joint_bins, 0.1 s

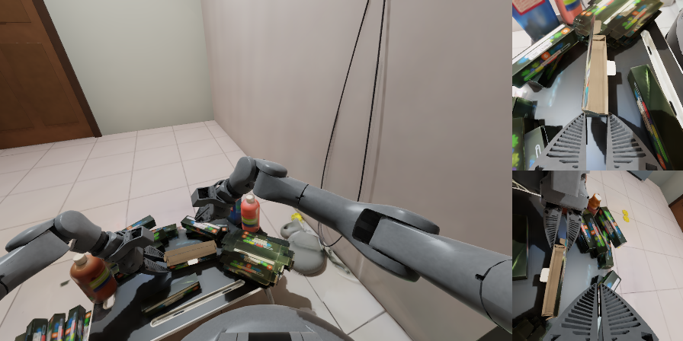R joints 2 -8 -64 -75 -16 -22 54, 572 235 164, 23 60 -76, 84 28 47, 3. L joints 51 58 8 -88 -1 12 -64, 472 348 38, 27 -42 -86, -93 -34 -12, 33. Base. Camera 37 27 713, 84 0 -54, 0 -100 0

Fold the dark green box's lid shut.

128 128 128 128 128 128 128 6 123 128 131 133 128 124 128 64 128 128 128
